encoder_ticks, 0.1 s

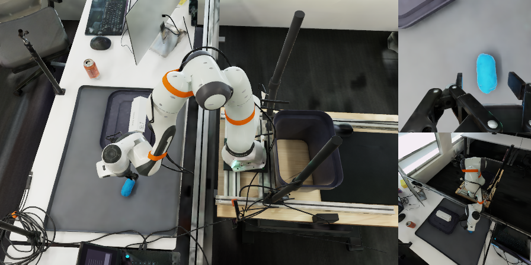R joints -11 16 32 -131 -28 145 -25, 173 -509 120, -12 -9 -99, 38 92 -12, 69. Camera 609 -148 1454, -45 -3 -89, -7 100 0
1920,2229,2406,556,1726,3694,1767,69

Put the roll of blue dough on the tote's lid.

1882,2286,2456,610,1818,3669,1629,70
